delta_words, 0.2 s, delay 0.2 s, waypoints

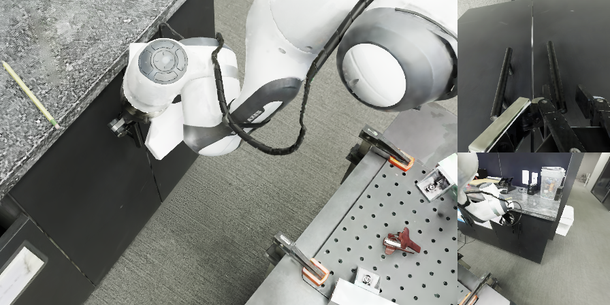R -195 961 561, -30 92 26, -67 0 -75, 36. Camera 817, 0 89 45, 100 0 0

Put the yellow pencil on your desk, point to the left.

R right 20 up 100 near 40 tipnear 1 cw 3 tipright 2 close 1
